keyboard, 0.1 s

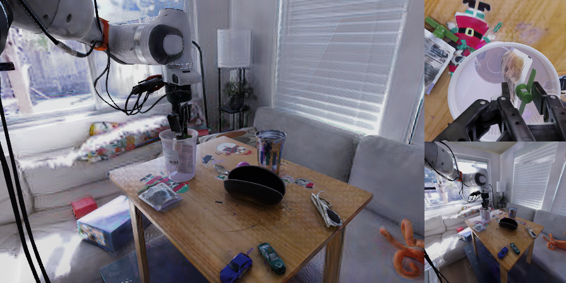R -99 292 749, 0 100 0, 25 0 97, 33. Camera 415, -1 38 92, 100 2 0

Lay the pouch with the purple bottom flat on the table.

> r1
